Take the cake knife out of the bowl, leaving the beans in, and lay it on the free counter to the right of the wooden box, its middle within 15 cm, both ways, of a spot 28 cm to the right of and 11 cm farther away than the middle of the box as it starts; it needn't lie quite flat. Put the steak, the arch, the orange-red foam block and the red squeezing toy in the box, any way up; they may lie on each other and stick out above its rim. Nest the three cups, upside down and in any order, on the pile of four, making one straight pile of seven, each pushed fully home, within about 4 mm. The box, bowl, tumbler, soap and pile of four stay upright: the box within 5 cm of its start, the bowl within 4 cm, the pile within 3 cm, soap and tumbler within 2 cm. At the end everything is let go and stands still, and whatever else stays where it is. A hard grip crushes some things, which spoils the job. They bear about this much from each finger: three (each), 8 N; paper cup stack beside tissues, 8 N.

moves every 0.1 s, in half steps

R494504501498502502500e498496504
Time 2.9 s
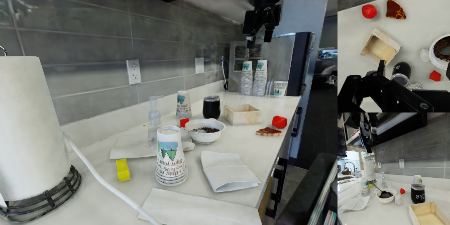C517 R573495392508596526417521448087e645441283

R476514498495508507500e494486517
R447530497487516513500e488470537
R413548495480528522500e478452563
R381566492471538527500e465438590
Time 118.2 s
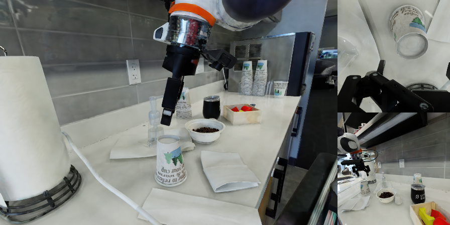C517 R496536344472596503487500401088e618422327

hold
R498522498500500498490
R498542496500500498490
R498562496500500498492
R496574496
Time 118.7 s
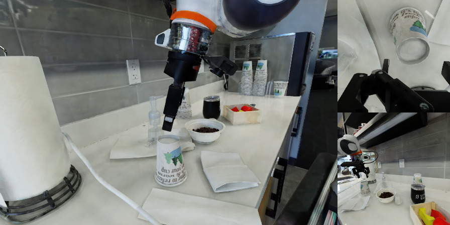C517 R497541344472596503487500401077e616422327

R494560497
R492556497
R490550497
R490546497
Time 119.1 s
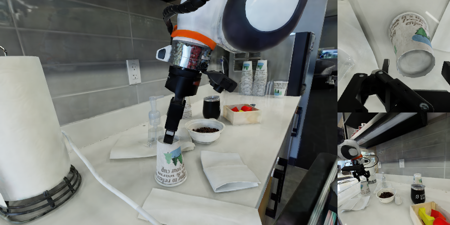C517 R497548344472596503487500401077e610422328

R491538495
R491532495500500500488
R491528495500500500488
R493528495500500498490
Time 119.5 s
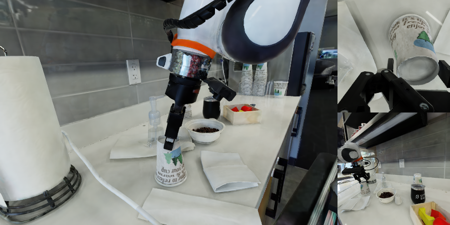C517 R496552344472596503487500401066e607423328

R493528495
R493524495
R491524495
R491526495
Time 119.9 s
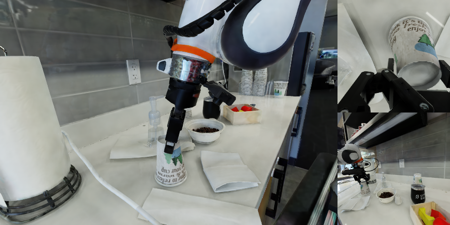C517 R496554344473596503487500401065e605423329

R491522495
R493518495
R493514495
R493510495
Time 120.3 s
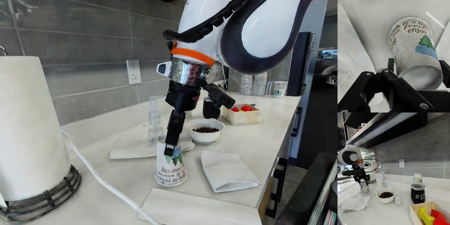C517 R496556344473596503487500401065e604423329

R493510495
R493510495
R493508495
R493506495
R494502497
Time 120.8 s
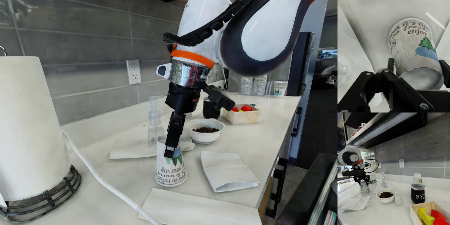C517 R496557344473596503487500401065e603423329

R494500497
R494500499
R496500498
hold
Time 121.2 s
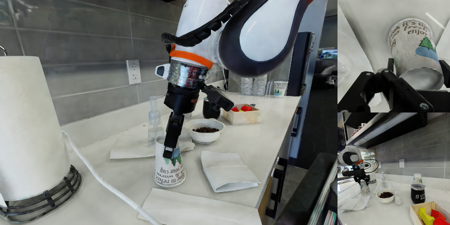C517 R496557344473596503487500401066e602424329

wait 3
R502504500
R502506500
R502506500
R502506500
R502506500
R502506500
R502494500
R502480500
R502460500
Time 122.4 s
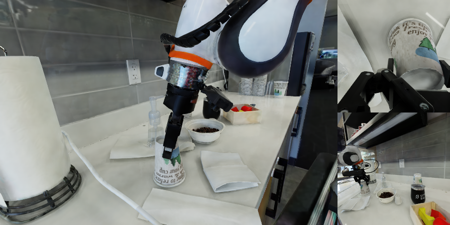C517 R495557344473596503487500401066e602424329

R502440502
R514416515
R525396530
R547390562
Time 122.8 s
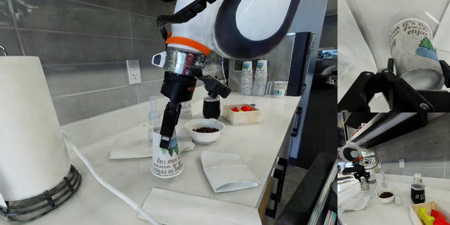C517 R495549345473596503486499401066e608423328

R565390588
R579394606
R586400610
R587404606500494502500
